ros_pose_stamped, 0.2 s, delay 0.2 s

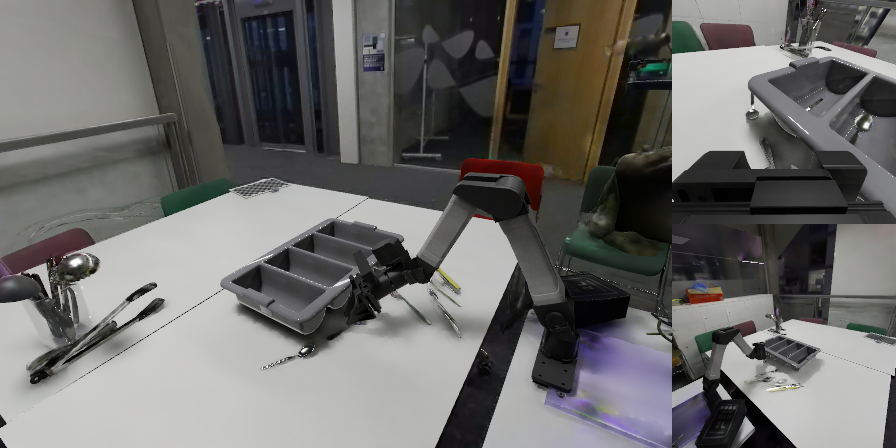R 459 121 28, 65 60 -46, 72 -68 11, 28. Camera 14 753 646, 55 -73 -41, -81 -58 -5
pose: {position: {x: 0.4588, y: 0.1208, z: 0.0283}, orientation: {x: -0.774, y: -0.364, z: -0.494, w: 0.159}}
gripper: {position: 0.0277}

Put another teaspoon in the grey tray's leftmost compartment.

pose: {position: {x: 0.4548, y: 0.1231, z: 0.0129}, orientation: {x: -0.785, y: -0.358, z: -0.479, w: 0.162}}
gripper: {position: 0.0271}
